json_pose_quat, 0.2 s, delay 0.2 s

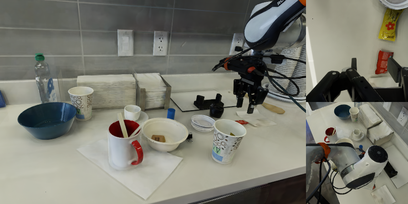R 470 -183 99, -8 3 -100, 92 -39 -9, 53. Camera 219 495 407, 67 -60 -44, -64 -76 7
{"arm": {"position": [0.470, -0.183, 0.099], "rotation": [0.036, -0.834, -0.550, 0.025], "gripper": 0.053}}

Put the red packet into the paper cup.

{"arm": {"position": [0.494, -0.220, 0.063], "rotation": [-0.027, -0.858, -0.510, 0.062], "gripper": 0.054}}
